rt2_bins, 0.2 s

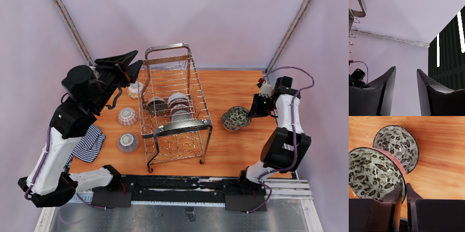R 312 -347 151, 39 31 -87, 9 -95 -30, 4. L 266 134 550, 95 -33 -1, 9 22 97, 34. Camera -178 -5 961, 51 3 -86, 3 -100 -2

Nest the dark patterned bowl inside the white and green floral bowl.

0 128 128 128 129 128 127 255 128 128 128 128 128 128 156
